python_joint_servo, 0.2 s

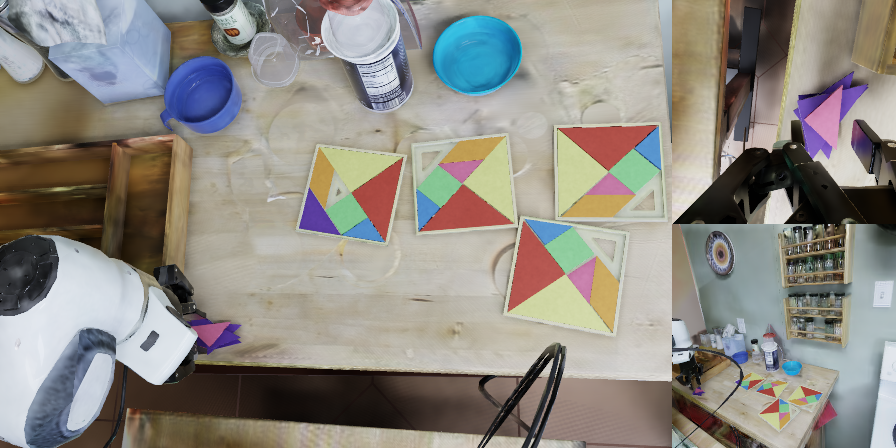R joints 152 54 -97 -167 75 124 67, 244 174 49, 1 0 -100, 99 15 1, 41. Camera 144 -205 856, 28 24 -93, 7 -97 -23
arm.servo_j([2.660, 0.947, -1.688, -2.922, 1.317, 2.172, 1.175])
arm.gripper.move(0.041)

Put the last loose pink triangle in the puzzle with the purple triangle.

arm.servo_j([2.653, 0.955, -1.684, -2.920, 1.323, 2.165, 1.174])
